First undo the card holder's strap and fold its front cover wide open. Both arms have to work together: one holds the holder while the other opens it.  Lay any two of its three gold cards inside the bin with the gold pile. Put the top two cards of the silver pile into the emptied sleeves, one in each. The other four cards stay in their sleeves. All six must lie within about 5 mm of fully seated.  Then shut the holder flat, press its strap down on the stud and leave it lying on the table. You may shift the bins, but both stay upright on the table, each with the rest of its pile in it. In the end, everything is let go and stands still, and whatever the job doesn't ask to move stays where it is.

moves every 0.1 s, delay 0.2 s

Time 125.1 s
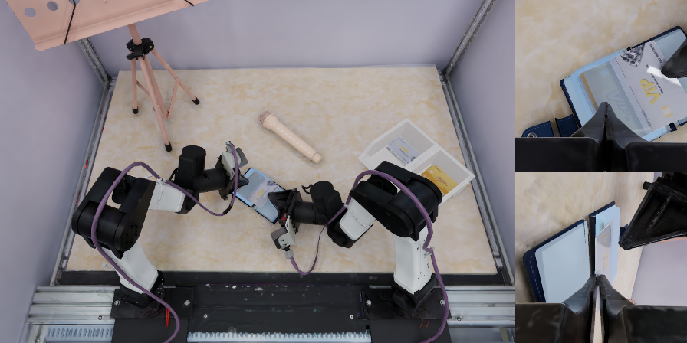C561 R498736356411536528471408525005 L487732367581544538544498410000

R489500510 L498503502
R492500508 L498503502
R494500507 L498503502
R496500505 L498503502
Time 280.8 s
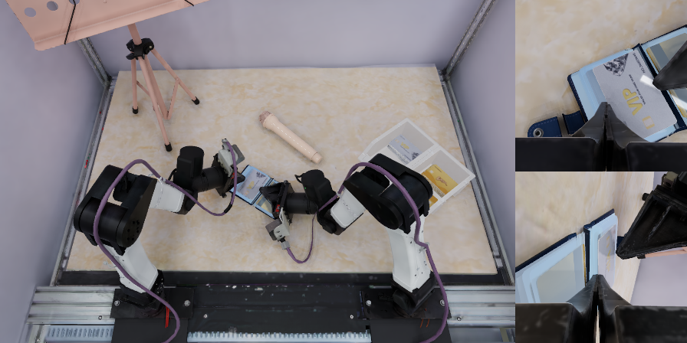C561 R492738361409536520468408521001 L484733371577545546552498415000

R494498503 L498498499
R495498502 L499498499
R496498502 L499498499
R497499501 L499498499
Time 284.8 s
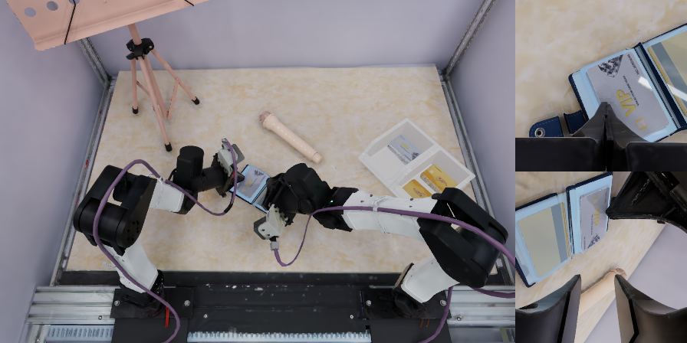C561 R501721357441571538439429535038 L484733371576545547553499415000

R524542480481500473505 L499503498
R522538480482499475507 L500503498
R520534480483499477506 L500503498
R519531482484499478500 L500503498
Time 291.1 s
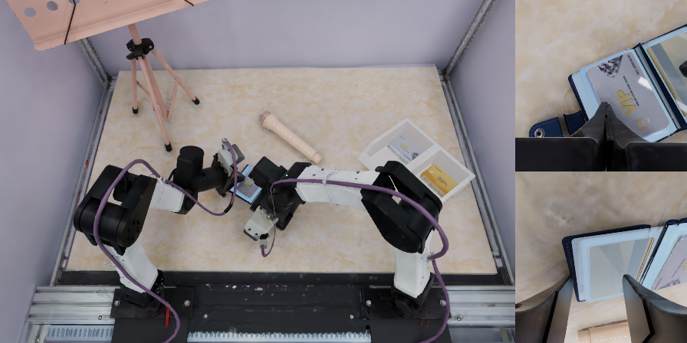C561 R505741354480597515418475552050 L484733371576545546552499415000

R505505497 L499504498
R505505497 L499503498
R505505497 L499504498
R505505497 L499504498
R505505497 L499504498
R505505497 L499504498
R505501497 L499504498
R505498497 L499504498
R506499496 L499504498
R506501496 L499504498
R506504496 L499503498
R506506496 L499504498
R506506496 L499504498
R506506496 L499504498
R506506496 L499504498
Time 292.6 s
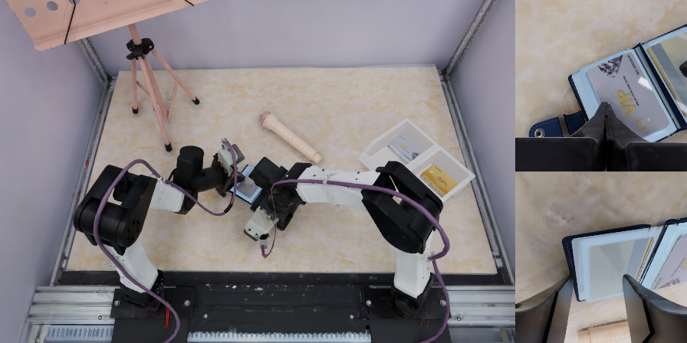C561 R505741354479597516418474552050 L484733371577545546552499415000

R506506496 L499504498
R506506496 L499503498
R506506496 L499504498
R506506496 L499504498
R506506496 L499504498
R506506496 L499504498
R506506496 L499504498
R507506496 L499504498
R506506496 L499504498
R506506496 L499504498
R506503496 L499504498
R505499496 L499504498
R505496496 L499504498
R505494497 L499504498
R505494497 L499504498
R504493497 L499504498
R503493498 L499504498
R503493498 L499504498
R504496498 L499504498
R504499497 L499504498
R503499498 L499504498
R503502498 L499504498
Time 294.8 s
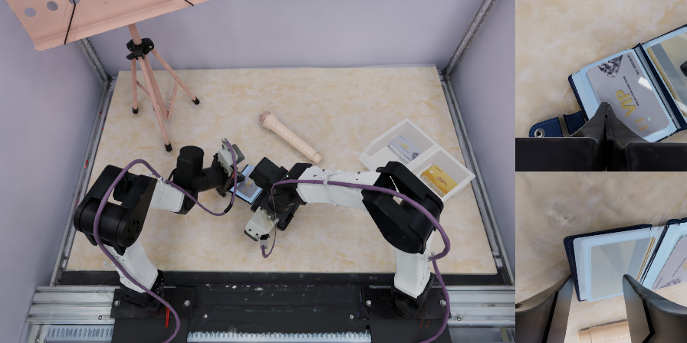C561 R505741354480597516418474552050 L484733371577545546552499415000

R503505498 L499504498
R503505498 L499504498
R505505497 L499504498
R505505497 L499504498
R504505497 L499504498
R505505497 L499504498
R505505497 L499504498
R505505497 L499504498
R504505497 L499504498
R504505497 L499504498
R505505497 L499504498
R505505497 L499504498
R504505497 L499504498
R504505497 L499504498
R504505497 L499504498
R502504498 L499504498
R500504500 L499504498
R498504501 L499504498
R496503503 L499504498
R493503504 L499504498
R491503505 L499504498
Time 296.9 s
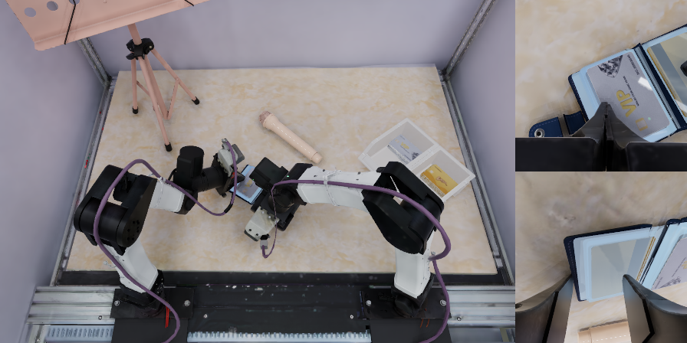C561 R505741354480597515418475552050 L484733371577545546552499415000

R492503505 L499504498
R492503504 L499504498
R493503503 L499504498
R493503503 L499504498
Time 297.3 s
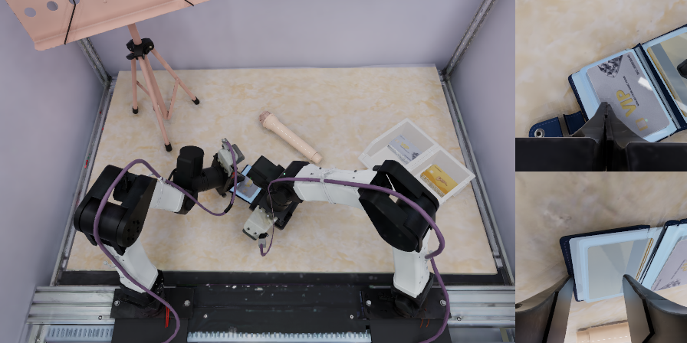C561 R505741355482597515418477552050 L484733371577545546552499415000

R493503503 L499504498
R493503503 L499504498
R493503503 L499504498
R493503503 L499504498
R493503503 L499504498
R493503503 L499504498
R493503503 L499504498
R493503503 L499504498
R493503503 L499504498
R492503504 L499503498
R490502505 L499504498
R490502505 L499504498
R490502505 L499504498
R490500505 L499504498
R490497505 L499504498
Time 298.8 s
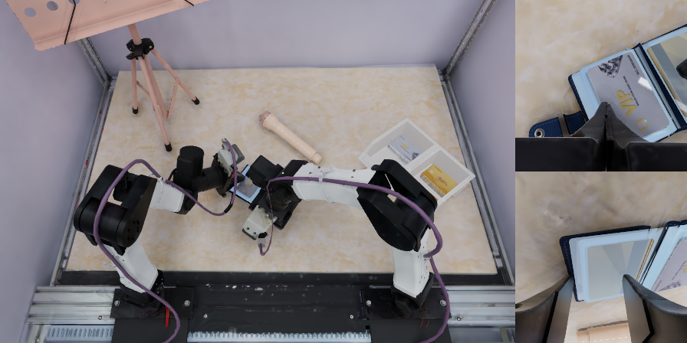C561 R505741355483598514418478552050 L484733371577545546552499415000

R490495505 L499504498
R490492505 L499504498
R490488505502500503500 L499504498
R490484505503500504500 L499504498
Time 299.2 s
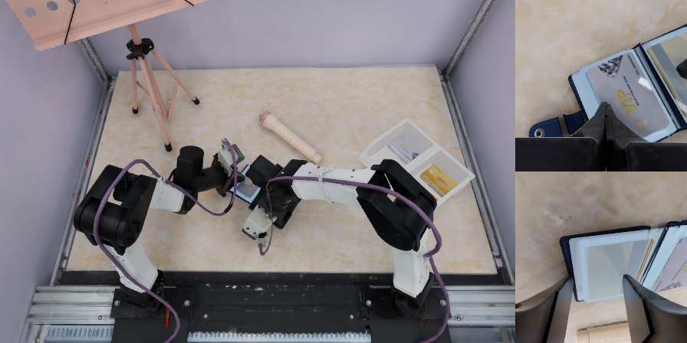C561 R505741355483598513417478552050 L484733371577545546552499415000

R489481506504500507500 L499504498
R489478506506500510500 L499504498
R489475506508500513500 L499504498
R488473506510500516500 L499504498
R485471509512500519500 L499504498
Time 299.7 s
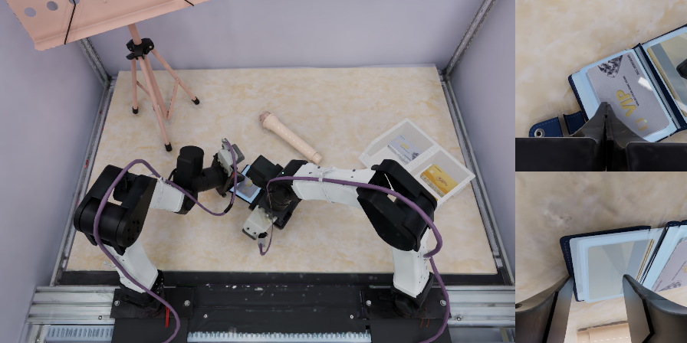C561 R506741354482597514418477552050 L484733371577545546552499415000

R481468512513500521500 L499504498
R479469513514499522500 L499504498
R478469514514499524500 L499504498
R478470514515499525500 L499504498
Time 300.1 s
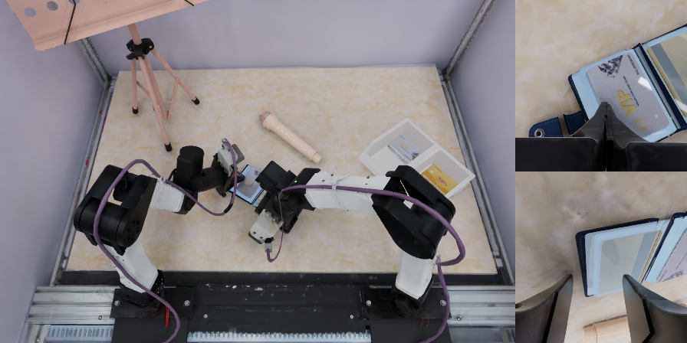C561 R507739353473594520420467550050 L484733371577545546552499415000

R478469515516499526500 L499504498
R476467516517499526500 L499504498
R474465518517499527500 L499504498
R473466519517499527492 L499504498
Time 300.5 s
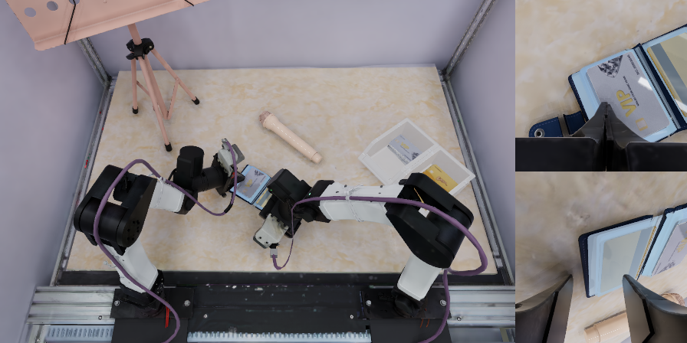C561 R507739351461588527426452547050 L484733371577545546552499415000

R473467519517499527492 L499504498
R476467519515499523494 L499504498
R478466518512500519500 L499504498
R480467517509500515500 L499504498
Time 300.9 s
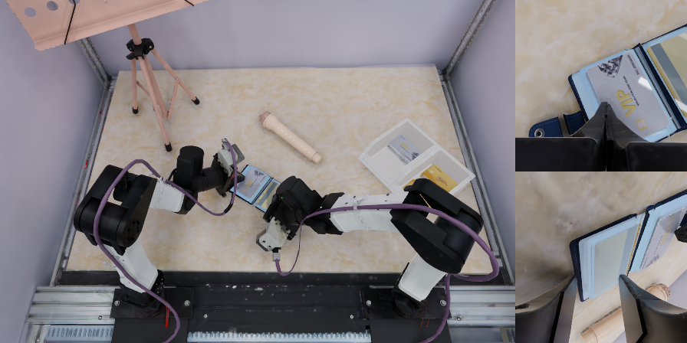C561 R505738352449578535433438541043 L484733371577545546552499415000

R480468517508500514500 L499504498
R480468517508500513500 L499504498
R480468517508500513500 L499504498
R480468517508500513500 L499504498
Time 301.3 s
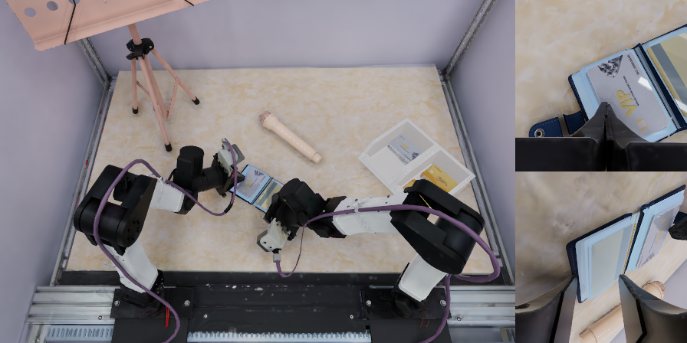C561 R505738352447577536434437541043 L484733371577545546552499415000

R480468516509500512500 L499504498
R481469516509499512500 L499504498
R481470516509499511500 L499504498
R481472515509499510500 L499504498
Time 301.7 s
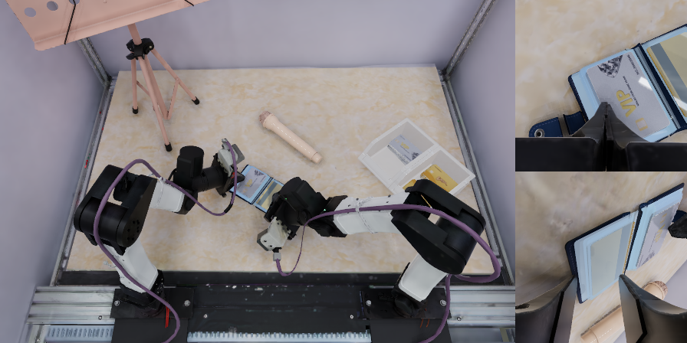C561 R505738353446577535436436542043 L484733371576545547552499415000

R482476512508499509500 L499504497
R483480509507498507500 L500504496
R487484508505499506500 L500504495
R491490505504499504500 L501504494
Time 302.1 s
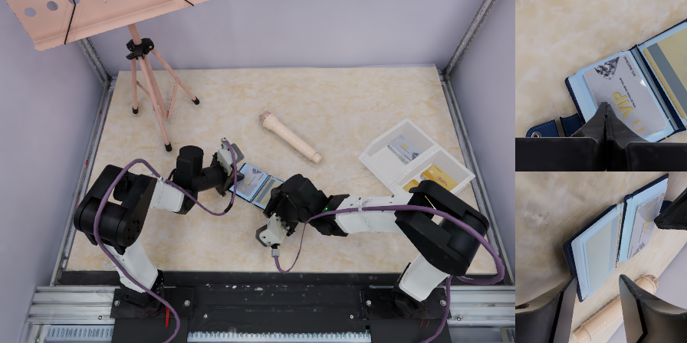C561 R503733355443572539440430539043 L483733372575544548554500416000

R505509495498500497500 L501504494
R517531486492500490500 L501504494
R519537484490500487500 L501504494
R519536485491500488500 L501504494
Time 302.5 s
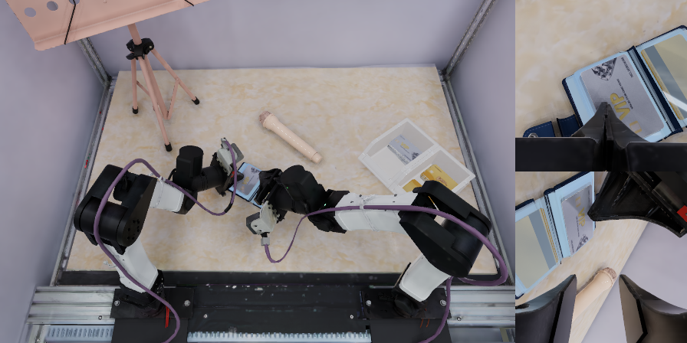C561 R496721361432557546451418529043 L483733372575544548554500416000

R517533486491500489500 L501504494
R514527489493501490500 L501504494
R510519492494501493500 L501504494
R506512495496501495500 L501504494
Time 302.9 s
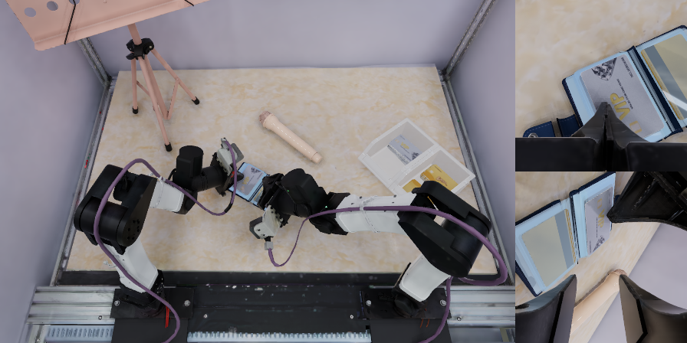C561 R499727358436564543445423533043 L483733372575544548554500416000

R504506498498501497500 L501504494
R502503499 L501504494
L501504494
R499498501 L501504494
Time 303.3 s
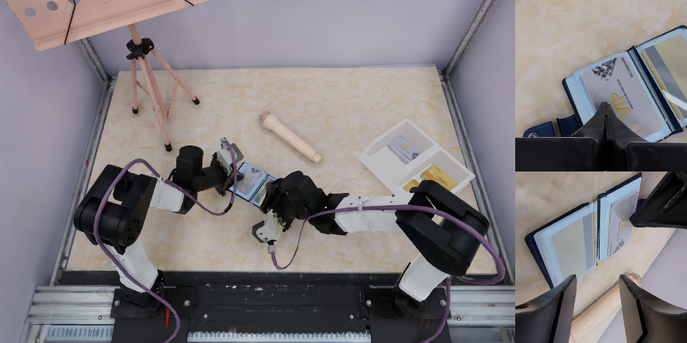C561 R501730357439568540442427536043 L483733372575544548554500416000

R498497501 L501504494
R498498501 L501504494
R499498502 L501504494
R499498502 L501504494
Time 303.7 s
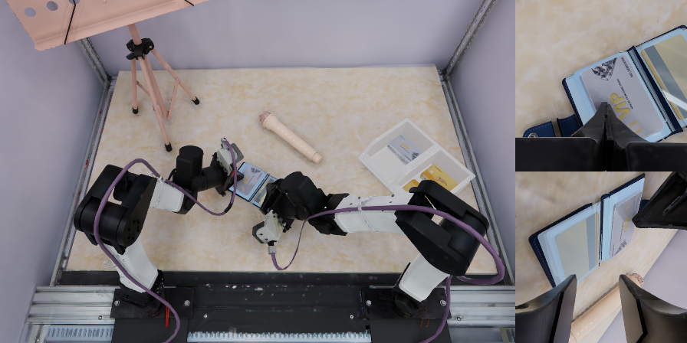C561 R501731356439569540442427536043 L483733372575544548554500416000

R499498502 L501504494
R499498502 L501504494
R499498502 L501504494
R501500501497500495500 L501505494
R503502501493499489500 L500506495
R505503500489499483505 L500506495
R508506498487499479505 L499507495
R514512495485499476507 L499507495
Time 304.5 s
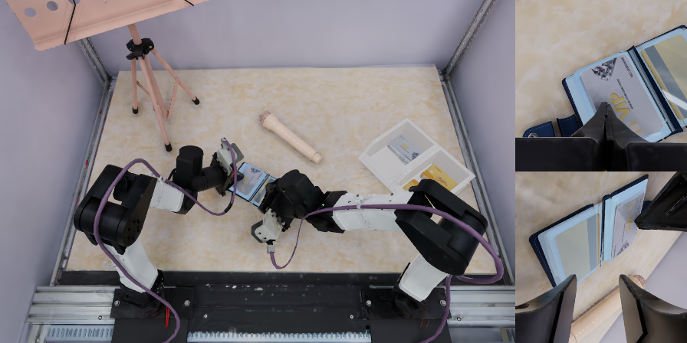C561 R499730357443573538438432539044 L483733372575544548554500416000

R519518491484498473500 L499507495
R521521489484498473500 L499507495
R521521489484497473500 L499507495
R519521489486497476500 L499507495
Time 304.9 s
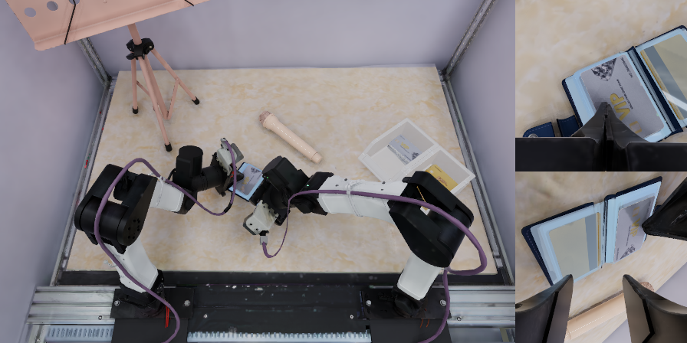C561 R500732358458586528428449547050 L483733372576544548553500416000

R517520490488497480500 L499507495
R515517490490497483500 L499507495
R513513491492497487500 L499507495
R509509493495497491500 L499507495
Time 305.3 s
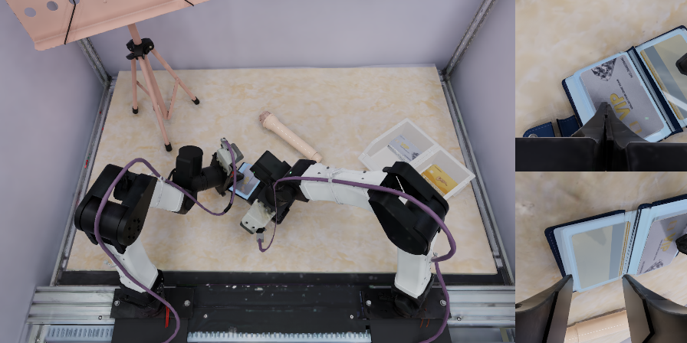C561 R502738357474595518420468552050 L483733372576544548553500416000

R508507494497497494500 L499507495
R507507495498497496500 L499507495
R505509495498497496500 L499507495
R505508495498497496500 L499507495
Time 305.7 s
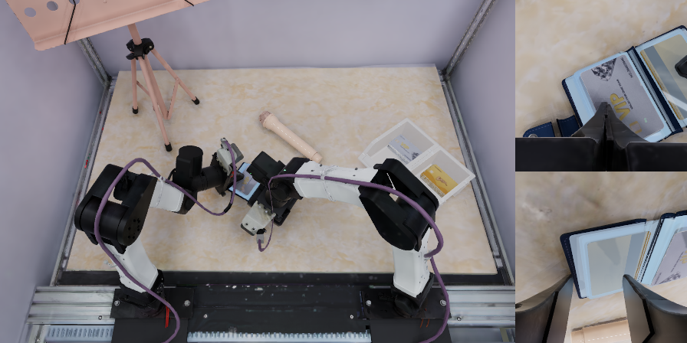C561 R503740357478596515419474553050 L483733372576544548553500416000

R505507495498497497500 L499507495
R504504496499497497500 L499507495
R505504496499497497500 L499507495
R505504496499497497500 L499507495
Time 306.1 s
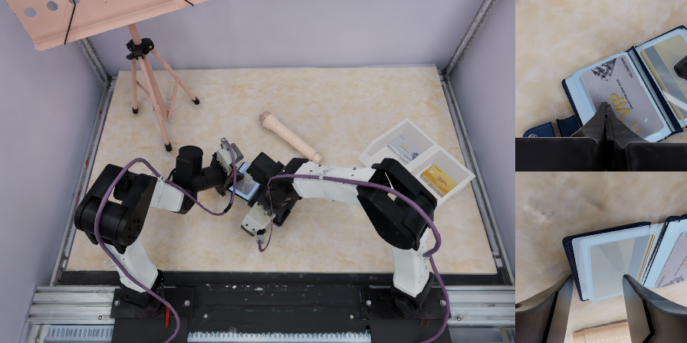C561 R503741357479597515419475553050 L483733372576544548553500416000

R504504496499497497500 L499507495
R504504496499497498500 L499507495
R504504496499498498500 L499507495
R505504495498499498500 L499507495
R505504496 L499507495
R505504496 L499507495
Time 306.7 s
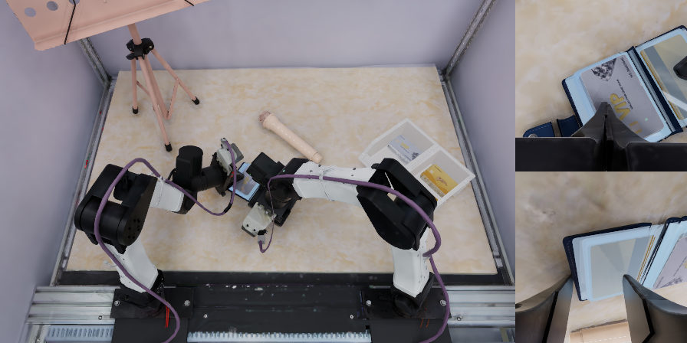C561 R503741357480597515418475551050 L483733372576544548553500415000

R505504496 L499507495
R505504496 L499507495
R501503499 L499507495
R498503501 L499507495
R495503503 L499507495
R492503505 L499507495
R490503506 L499507495
R489503506 L499507495
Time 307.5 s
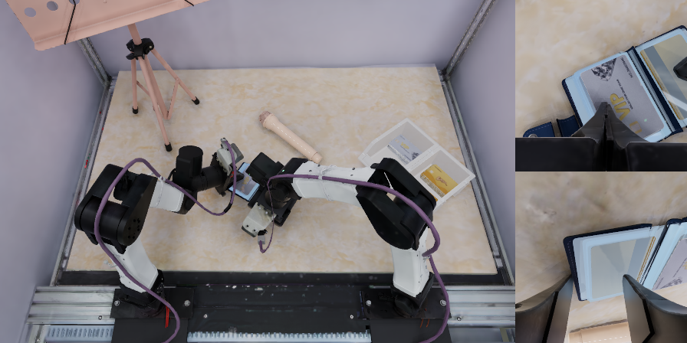C561 R503741357481597514417476551050 L483733372576544548553500415000

R490503506 L499507495
R491502505 L499507495
R491500504 L499507495
R491497504 L499507495
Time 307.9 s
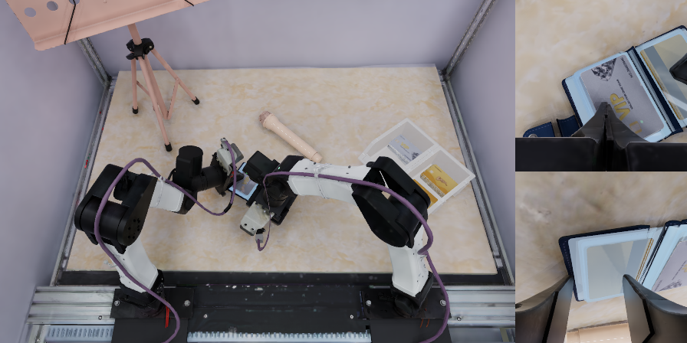C561 R503741358483598513417478551050 L483733372576544548553500415000

R490495504 L499507495
R490493504 L499507495
R490489505501500503500 L499507495
R489485505502500504500 L499507495
R488481505503500505500 L499507495
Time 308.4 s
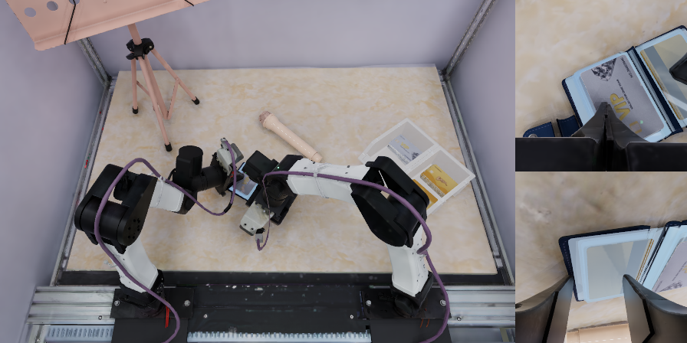C561 R503742358484598513416479551050 L483733372576544548553500415000

R487477506503500506500 L499507495
R487477507503500507500 L499507495
R487477507504500507500 L499507495
R486477507504500507500 L499507495
R487477507504500507500 L499507495
R487478506503500506500 L499507495
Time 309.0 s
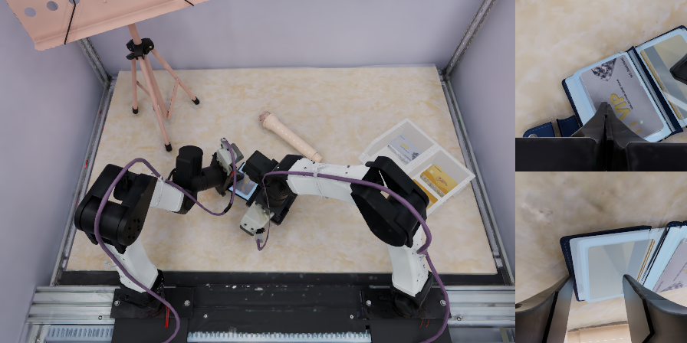C561 R503741357484598513416480551050 L483733372576544548553500415000

R487478506503500506500 L499507495
R487479506503500506500 L499507495
R489483505503500506500 L499507495
R493490503501500504500 L499507495
R497498501 L499507495
R498503501 L499507495
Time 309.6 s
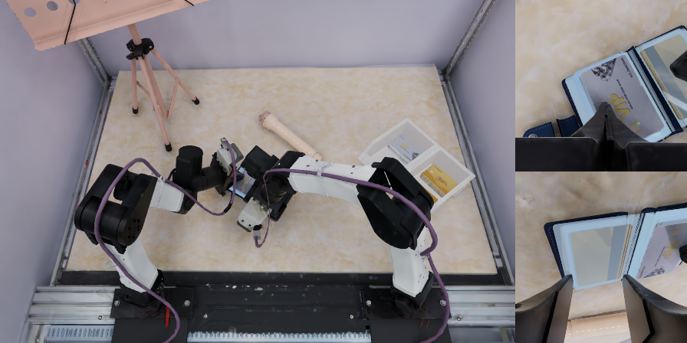C561 R500735359479597516417474550050 L483733372576544548553500415000

R500504500 L499507495
R500504501 L499507495
R500504501 L499507495
R500504501 L499507495
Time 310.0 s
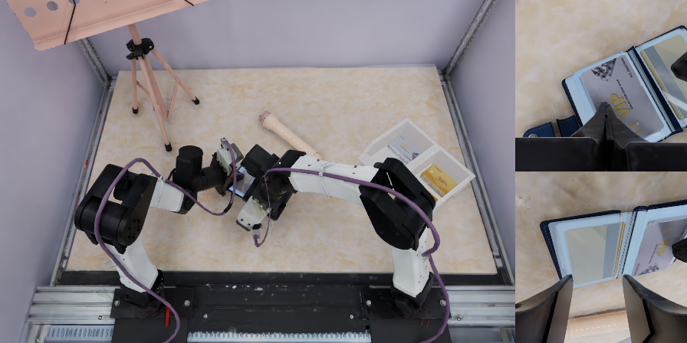C561 R500735359478596515417473550050 L483733372576544548553500415000

R500504501 L499507495
R500504501 L499507495
R500504501 L499507495
R500503501 L499507495
R500502501 L499507495
L499507495
L499507495
L499507495
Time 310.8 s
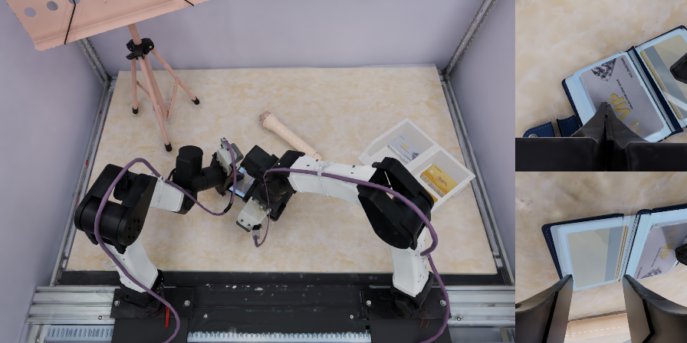C561 R500736359479597515417474550050 L483733372576544548553500415000

R505500498499501498488 L499507495
R511501494497501495488 L499507495
R516502491496501492478 L499507495
R521503488494501490487 L499507495
R524504486494501488478 L499507495
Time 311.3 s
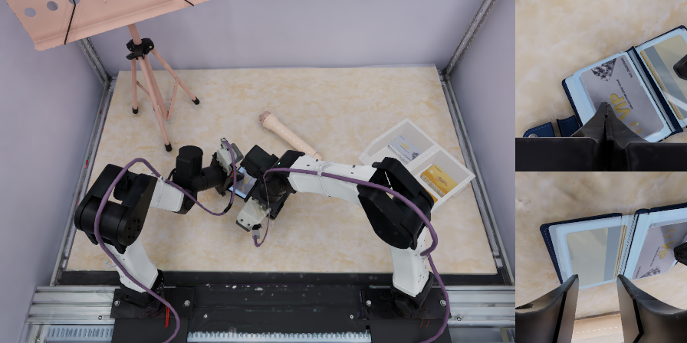C561 R500736358479597514417475550035 L483733372576544548553500415000

R527505485493501487487 L499507495
R527506485493501487478 L499507495
R528507485493501486486 L499507495
R526510488493501486494 L499507495
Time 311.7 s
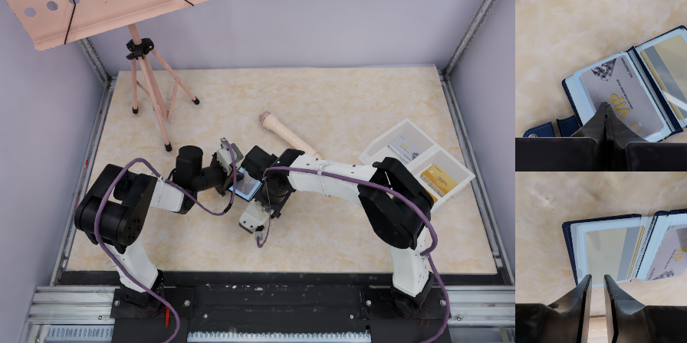C561 R504736355486599509416483551007 L483733372576544548553500415000

R523513490493501486500 L499507495
R520513491494500487500 L499507495
R519511492495500488500 L499507495
R517509494497500490500 L499507495
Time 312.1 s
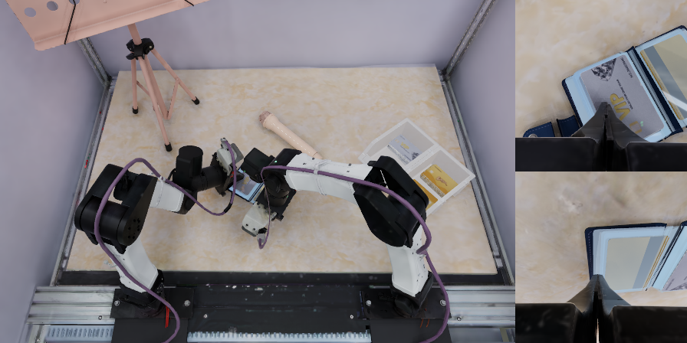C561 R506740353493600504415492552000 L483733372576544548553500415000

R515507495498501492500 L499507495
R513506496498501493500 L499507495
R513507496499500494500 L499507495
R512508497499500494500 L499507495
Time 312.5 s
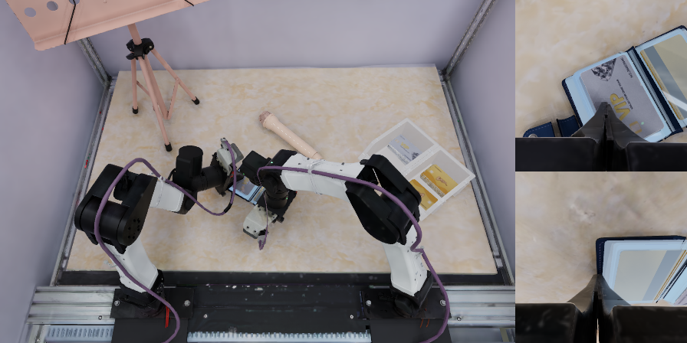C561 R508742353497600502415496552000 L483733372576544548553500415000

R512508496499500494500 L499507495
R513508496499500494500 L499507495
R513508496499500494500 L499507495
R513508496499500494500 L499507495
R514508495498500494500 L499507495
R514508495498500494500 L499507495
R513508495499500494500 L499507495
R512507496499500494500 L499507495
R511507496499500495500 L499507495
R511507497499500495500 L499507495
R510507495498500496500 L499507495
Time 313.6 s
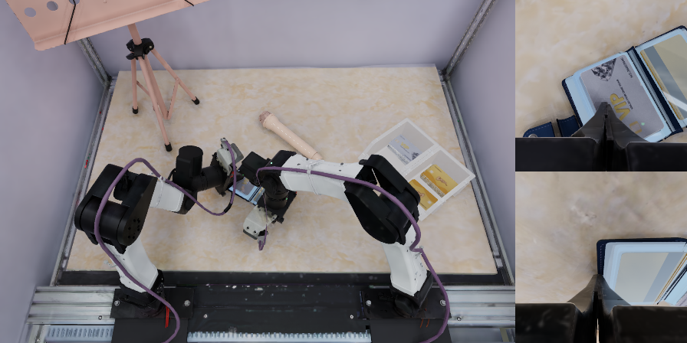C561 R508742353498600503414497551000 L483733372576544548553500415000

R510507495498500496500 L499507495
R510507495497500496500 L499507495
R510507495497500496500 L499507495
R510507495497500496500 L499507495
R509507495497500496500 L499507495
R510507495497500496500 L499507495
R509507495497500496500 L499507495
R509507495497500496500 L499507495
R510507495497500496500 L499507495
R510503495497501496500 L499507495
R511499494497501496500 L499507495
R511496494497500496500 L499507495
R512492494497500495500 L499507495
R512493493497500495500 L499507495
R512493493497501495500 L499507495
R508493495497501497500 L499507495
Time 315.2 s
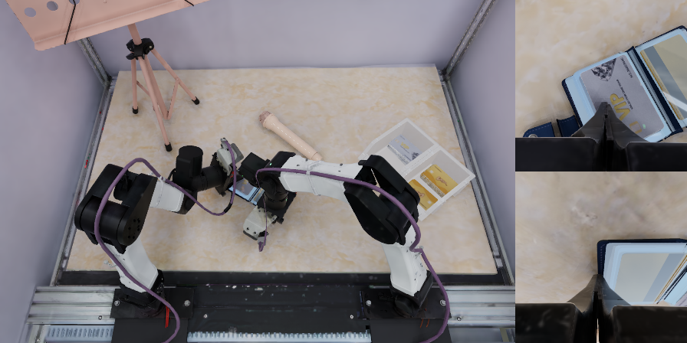C561 R509743352500600503414499551000 L483733372576544548553500415000

R502492498 L499507495
R500494499 L499507495
R498496500 L499507495
R497498501 L499507495
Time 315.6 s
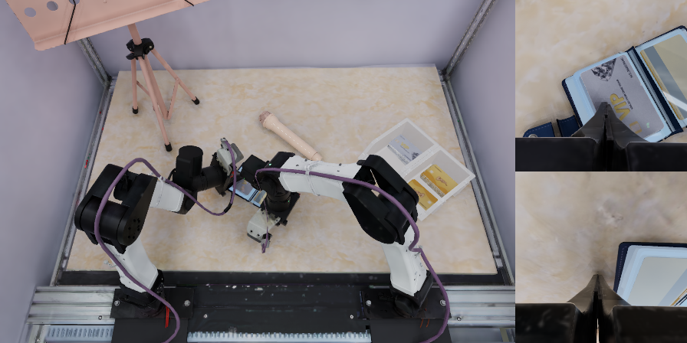C561 R512743351505600500414504551000 L483733372576544548553500415000

R497500501 L499507495
R498502501 L499507495
R497504501500500503500 L499507495
R497504501500500503500 L499507495
R498504501 L499507495
R499504500 L499507495
R499504500 L499507495
R499504500 L499507495
R499504500 L499507495
R499504500 L499507495
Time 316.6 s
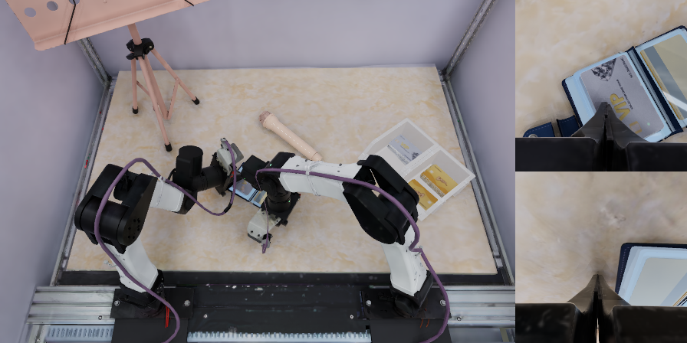C561 R512743351505600500414504551000 L483733372576544548553500415000

R499504500 L499507495
R499504500 L499507495
R499504500 L499507495
R499504500 L499507495
R499504500 L499507495
R499504500 L499507495
R496504502 L499507495
R493504504 L499507495
R490503506 L499507495
R487503508500500503500 L499507495
R485503509501500504500 L499507495
R485503508501500504500 L499507495
R483503508501500505500 L499507495
R482503509501500505500 L499507495
